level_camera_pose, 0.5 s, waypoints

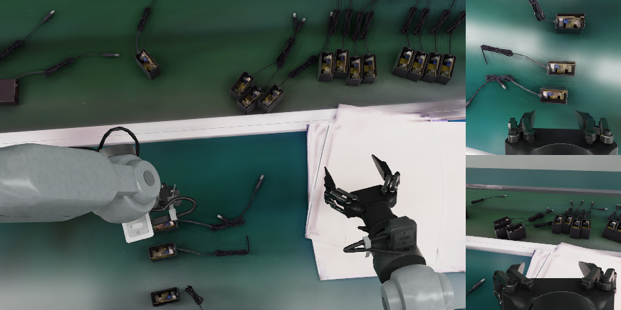R 211 1149 267, -21 57 80, 97 0 26, 89. L -140 1176 186, 7 100 2, -96 7 -27, 65. Camera 1252, 0 97 24, 100 0 0
R553787317479557580597500526089 L465794297507600502404507473065

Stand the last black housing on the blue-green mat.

L463792321504599512441512420066
